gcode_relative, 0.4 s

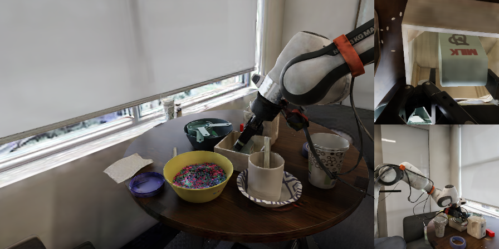R 669 68 59, 44 18 -88, -33 94 3, 66. Camera 292 618 401, 69 -62 -38, -69 -72 -7

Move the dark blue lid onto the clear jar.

G91 G1 X1.3 Y5.5 Z49.1 A0.0 B0.3 C0.4 S65.7
